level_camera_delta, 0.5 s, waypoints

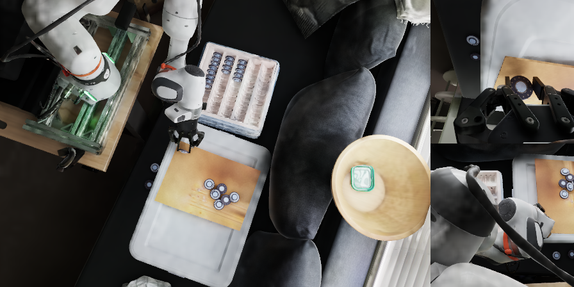R -122 1348 277, -15 77 -62, 98 5 -17, 41. Camera 1200, 0 98 22, 100 0 0

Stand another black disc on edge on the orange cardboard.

R503510495499501500513
